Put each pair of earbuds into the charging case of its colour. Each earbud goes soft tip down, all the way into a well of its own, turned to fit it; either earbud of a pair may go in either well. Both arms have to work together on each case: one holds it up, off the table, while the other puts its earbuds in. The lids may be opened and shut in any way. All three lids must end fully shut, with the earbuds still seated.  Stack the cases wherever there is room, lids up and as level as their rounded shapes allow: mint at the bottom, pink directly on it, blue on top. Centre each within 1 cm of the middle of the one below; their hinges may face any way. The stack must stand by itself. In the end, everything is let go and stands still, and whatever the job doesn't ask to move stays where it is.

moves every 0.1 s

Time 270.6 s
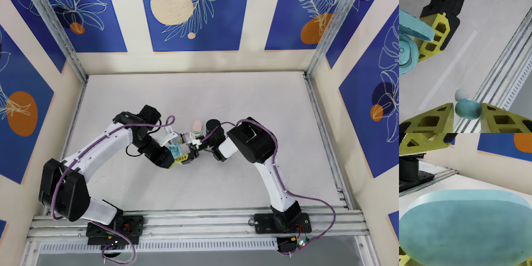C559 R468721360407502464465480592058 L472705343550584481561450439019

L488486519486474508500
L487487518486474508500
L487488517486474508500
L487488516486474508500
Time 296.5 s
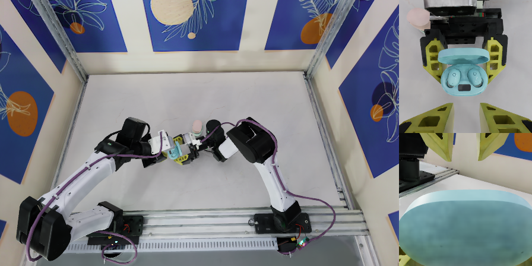C559 R468721360407502464465481592058 L466705356552578535534519408019

L502495504
L502497503
L501499501
hold
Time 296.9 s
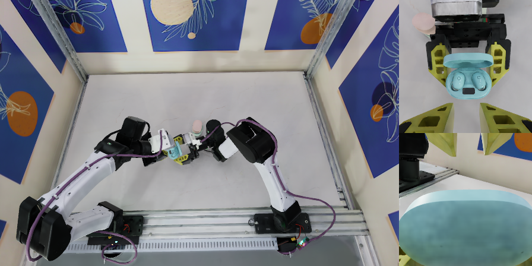C559 R468721360407502464465481592058 L466704357553577537535520408019

hold
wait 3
L514498503498500500500
L528495507
L534494511
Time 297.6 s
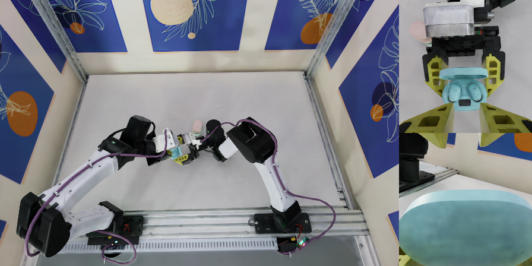C559 R468721360407502464465481592058 L472702357554577536532520408019

L533498515498498500495
L529503516498497501500
L523508514498497501500
L516511513499497501500
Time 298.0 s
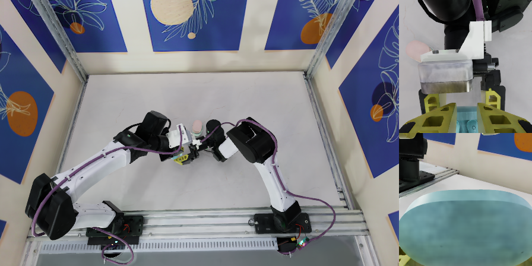C559 R468721360407502464465481592058 L482702360554577534532519407015

L508514511499497501500
L505515510
L502516507
L499517504
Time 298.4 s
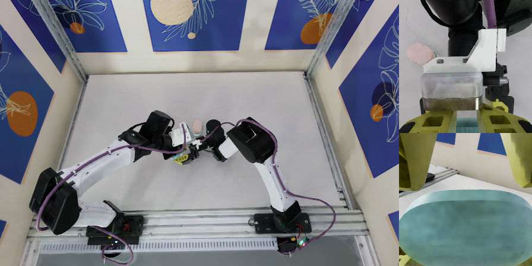C559 R468721360407502465465481592058 L484703363553576536534520408014

L493519500
L488520498
L481519495498500502500
L477515493
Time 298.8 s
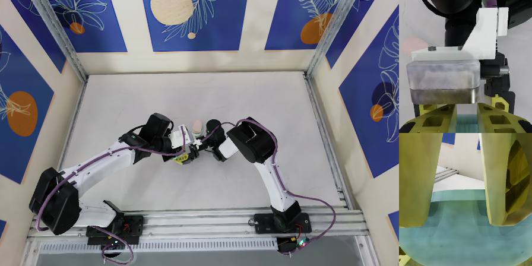C559 R468721360406502465465481592058 L482706362553577536535519408014

L475510492
L473513490498502501500
L478518489497503502500
L483521489496503502500
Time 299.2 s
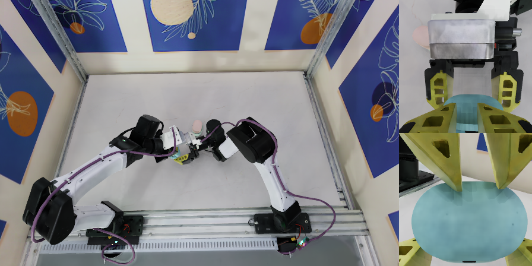C559 R468721360406502465465481592058 L475707362552576539537521410014

L489524490496504502500
L491525493496504501500
L493523495497503500500
L495521497498503500500
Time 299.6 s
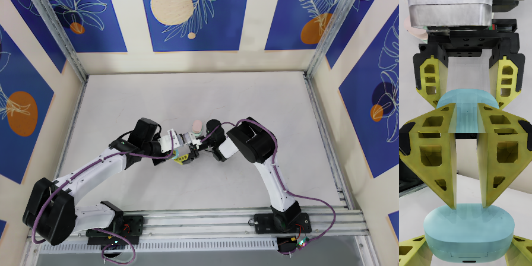C559 R468721360406502465465481592058 L473711361552577538537520409014

L497516497498503500500
L497512496498503501500
L497506494497503501500
L498499493497503501500
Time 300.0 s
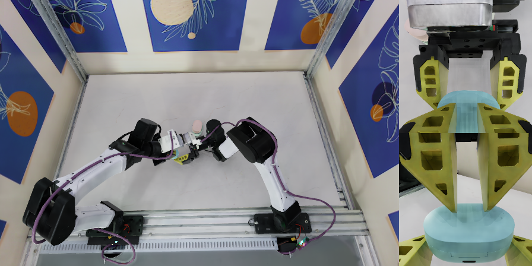C559 R468721360406502465465481592058 L473711361553576538536521409014

L498495492497503499540
L498491491498503498540
L497492491499504495540
L496496491499504493532
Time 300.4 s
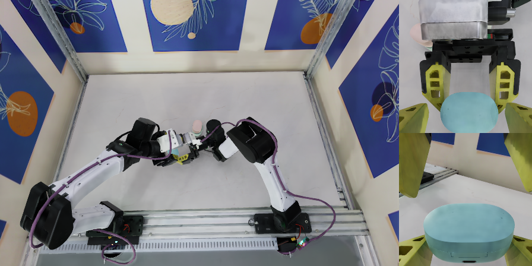C559 R468721360406502465465481592058 L473707361556573540536522409071

L495502492498504495522
L496507491497504498506
L498510492497504499500
L498510493497503500500
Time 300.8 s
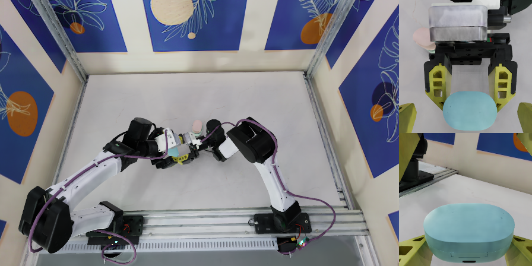C559 R468721360406502465465481592058 L473706360558571539536521409084

L497510493497503500500
L497510494497503500500
L497508495498503500500
L498505496
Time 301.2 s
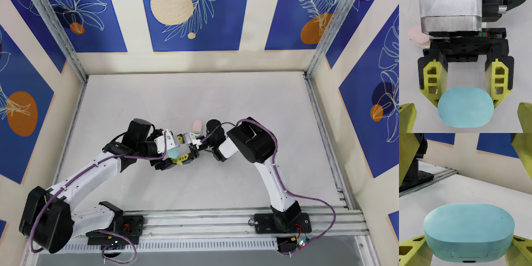C559 R468721360406502465465481592058 L472708359559572537535519408084

L500503497
L500502498
hold
hold
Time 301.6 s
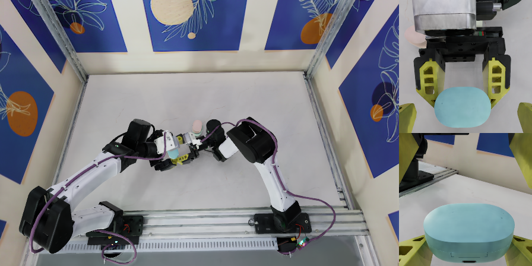C559 R468721360406502465465481592058 L472708358560572536533519408084

hold
L500506502
L500511504
L501514506
L502513508
